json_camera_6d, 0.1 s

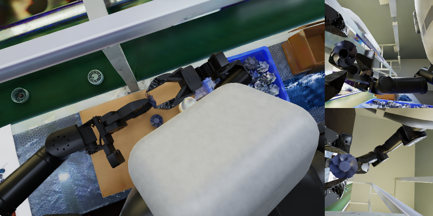R -30 -28 602, -84 45 -30, -48 -88 0, 50. L -36 -22 602, 85 -48 -20, 24 2 97, 68. Camera 847, 0 -15 -99
{"right": {"position": [-0.030, -0.028, 0.602], "rotation": [0.266, -0.142, -0.954, -0.475, -0.880, -0.002], "gripper": 0.050}, "left": {"position": [-0.036, -0.022, 0.602], "rotation": [0.463, 0.876, -0.132, 0.240, 0.019, 0.971], "gripper": 0.068}}

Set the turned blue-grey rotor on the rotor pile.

{"right": {"position": [-0.024, -0.031, 0.601], "rotation": [0.265, -0.144, -0.953, -0.476, -0.880, 0.001], "gripper": 0.046}, "left": {"position": [-0.047, -0.016, 0.604], "rotation": [0.462, 0.877, -0.132, 0.243, 0.017, 0.970], "gripper": 0.070}}
